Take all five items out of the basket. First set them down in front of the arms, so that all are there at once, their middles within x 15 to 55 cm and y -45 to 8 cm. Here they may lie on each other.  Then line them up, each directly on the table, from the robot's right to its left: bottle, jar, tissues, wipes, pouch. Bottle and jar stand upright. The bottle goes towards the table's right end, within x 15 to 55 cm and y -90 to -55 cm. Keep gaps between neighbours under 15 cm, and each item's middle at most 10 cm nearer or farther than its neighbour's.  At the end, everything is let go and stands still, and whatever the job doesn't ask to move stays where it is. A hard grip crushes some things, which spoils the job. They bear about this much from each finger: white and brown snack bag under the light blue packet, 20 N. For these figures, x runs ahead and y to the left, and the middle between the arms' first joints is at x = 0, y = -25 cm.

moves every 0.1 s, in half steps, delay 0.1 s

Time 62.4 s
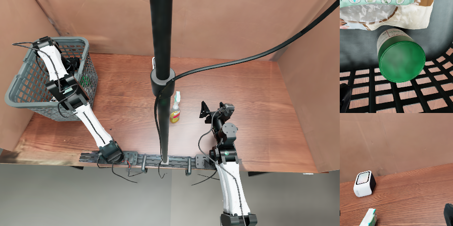C564 R553671349488500599595529512099 L371684397502598522497478598096

L506534506497500490500
L506532504497500490500
L508528503499500490500
L508526503499500492500
L508526503499500492500
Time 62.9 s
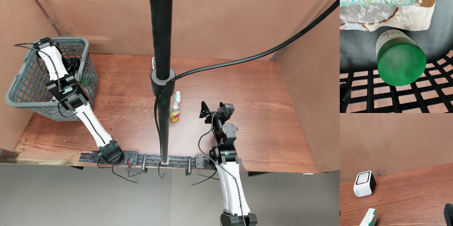C564 R553671349488500599595529512099 L371686397503598521495479598096

L506516504499500492500
L504512504
L500508502
hold
L498492500
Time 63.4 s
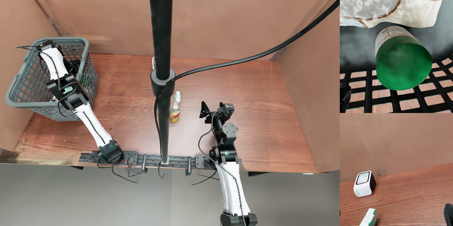C564 R553671349488500599595529512099 L372690398507598520495480598096

L498492500
L498492500
L498492500
L498494500
L498494500
L498496500
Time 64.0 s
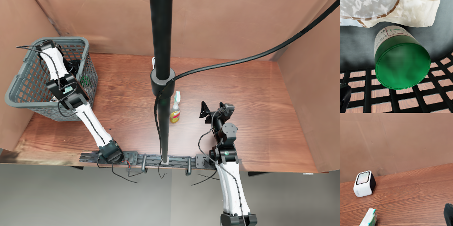C564 R553671349488500599595529512099 L372689398507597521495479598096

hold
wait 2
L502518506498498500500
L503536510496496498500
L503550510494496498500
L505564510494496496500
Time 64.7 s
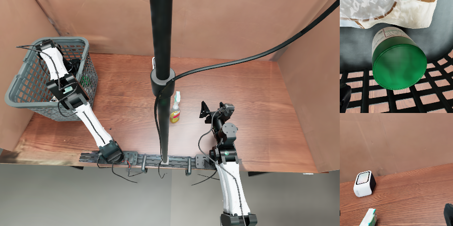C564 R553671349488500599595529512099 L371690400506597523493478597096

L508558503492498497500
L508554499492498497500
L506548502494500498500
L506548502494500498500
L508542499494500498500
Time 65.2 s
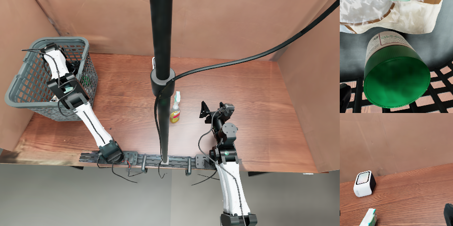C564 R553671349488500599595529512099 L371696401507597522493478597096

L508542497494500498500
L508542497494500498500
L508542499494500498500
L508540499494500498500
L508538499494500498500
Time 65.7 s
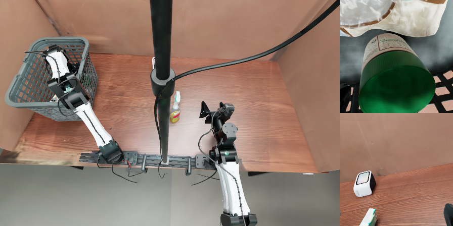C564 R553671349488500599595529512099 L372699402507597522493478597096

L508536495492500497500
L506532496494500496500
L506530496494500498500
L506524496
L506524496
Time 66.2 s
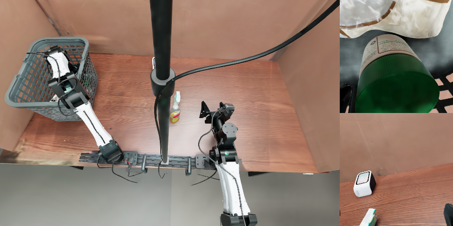C564 R553671349488500599595529512099 L372701402507597522492479597096

L504520498
L502516498
L500510498
L500504498
hold
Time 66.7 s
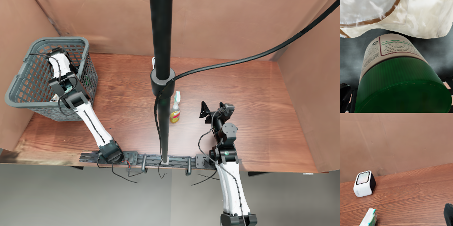C564 R553671349488500599595529512099 L373703401508598520492481598096

L498500500500500500495
L498498500500500500495
L498498500500500500490
L498498500500500500490
L498496500500500500490
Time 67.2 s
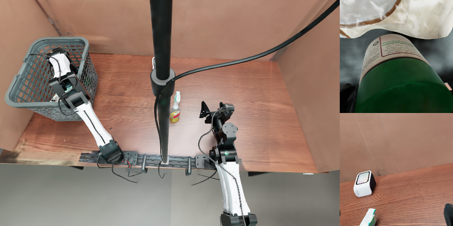C564 R553671349488500599595529512099 L373704401508598519492481598086

L498496500500500500490
L498496500502500500490
L498494502502500502490
L498494502502500500490
L498494502502500500490
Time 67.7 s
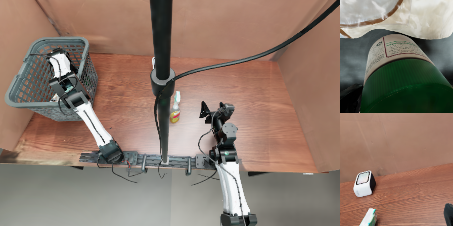C564 R553671349488500599595529512099 L373704401508598519492482598073

L498494502502500500495
L498494502502500500495
L498494504502500500495
L500494504502500502505
L500494502
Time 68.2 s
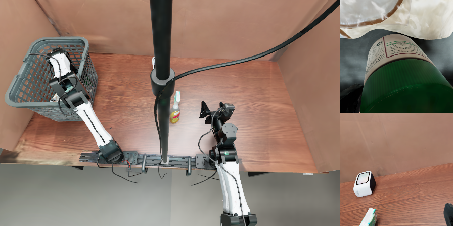C564 R553671349488500599595529512099 L373704401508598519492482598072

L498496500
L500496500
L500496500
hold
hold
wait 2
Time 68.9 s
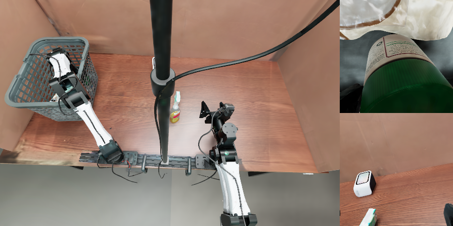C564 R553671349488500599595529512099 L372704402508598520492481598072

L502496498
L502496498
L502496498
L500496498
L500496498
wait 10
L494460496
L489424493504502502500
L480382495514504507500
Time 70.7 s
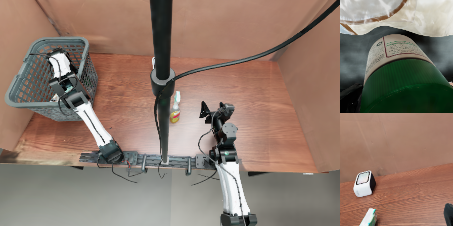C564 R553671349488500599595529512099 L374702399510598516492484598072

L474360494525506512500
L473348480527506514500
L472344476529508518500
L480350471529510518500
L486358469529512518500
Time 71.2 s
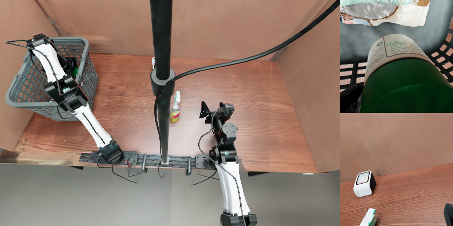C564 R553671349488500599595529512099 L371675394502597526494474596072

L494362466529512520500
L500360464529512520500
L519362461530514522500
L530364462530514522500
L560384464525516518500
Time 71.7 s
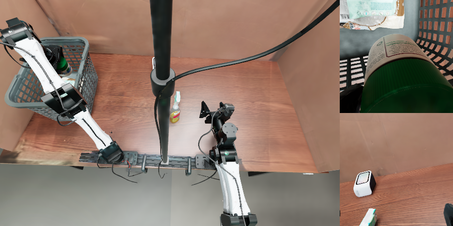C564 R553671349488500599595529512099 L372646384490590541502459591072

L582406467519518515500
L591446480511520509500
L592478496502520504500
L582502505496516500500
L551512511494510498500
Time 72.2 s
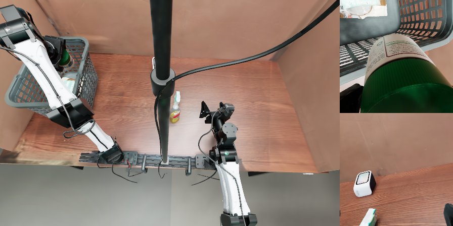C564 R553671349488500599595529512099 L390628376487584553515449585072

L551518509494508498500
L561522506492508499500
L577522507492510499500
L555514510496506498500
L551520511494504498500
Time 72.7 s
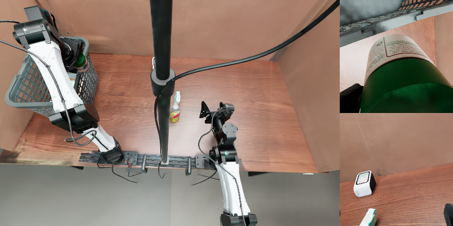C564 R553671349488500599595529512099 L405630375492587549522453586072

L557528514492506499500
L573534517490508497500
L553524517494504498500
L551526517494504498500
L557530516492504499500
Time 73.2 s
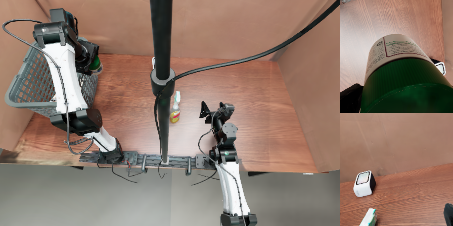C564 R553671349488500599595529512099 L419634374497589545527458587072

L573536517490508499500
L555530518492504499500
L553530519494504498500
L559534518492504499500
L573540517490506499500
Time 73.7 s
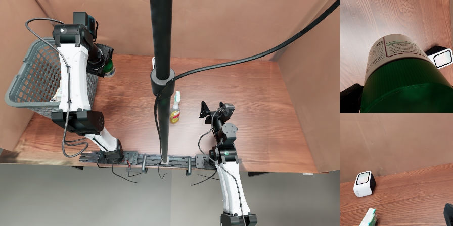C564 R553671349488500599595529512099 L432639375500592540532462587072

L555534516492504499500
L555538520492502499500
L562542522492504499500
L578550521490508499500
L557546520490504499500
